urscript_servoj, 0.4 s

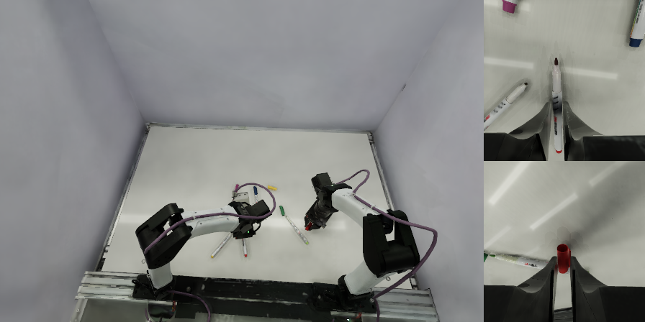R joints 16 96 53 -44 0 51, 246 -214 26, 5 1 -100, -62 -78 -4, 13. L joints -56 103 62 -39 -19 -65, 202 44 23, 34 5 -94, 18 -98 2, 9. Camera -118 25 978, 57 4 -82, 5 -100 -1
servoj([0.2795, 1.6746, 0.9309, -0.7707, 0.0065, 0.8947]) # right
rq_move(217) # right
servoj([-0.9747, 1.7960, 1.0819, -0.6850, -0.3397, -1.1338]) # left
rq_move(229) # left

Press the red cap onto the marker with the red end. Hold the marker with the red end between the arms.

servoj([0.3451, 1.5048, 0.9856, -0.6979, 0.0160, 0.5136]) # right
rq_move(255) # right
servoj([-0.7789, 1.6670, 1.2088, -0.7727, 0.1294, -0.5893]) # left
rq_move(255) # left
